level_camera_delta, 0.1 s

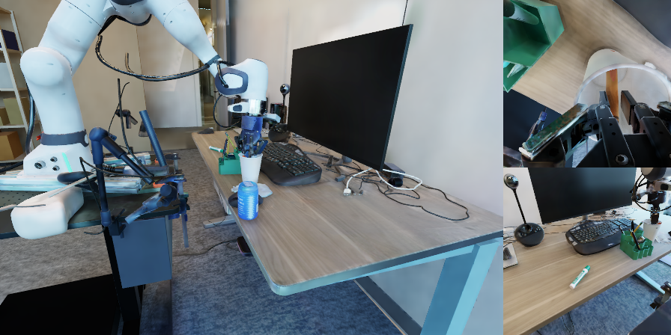R -6 289 879, -7 99 -11, 82 -1 -57, 21. Camera 372, 0 34 94, 100 -1 0

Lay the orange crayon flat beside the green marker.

R501501500500499500501
